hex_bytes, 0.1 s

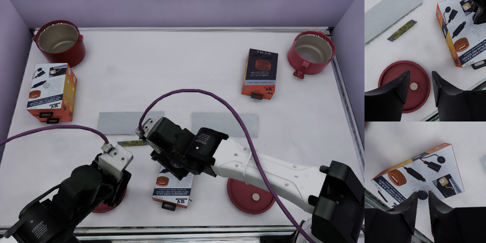R -4 760 214, -32 92 23, 59 0 81, 18. L -148 734 179, 41 62 67, 84 4 -55, 40. Camera 854, 2 91 42, 100 -2 0

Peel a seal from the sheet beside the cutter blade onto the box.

800800800800800800DC97FF7F87FE8107FB80081E
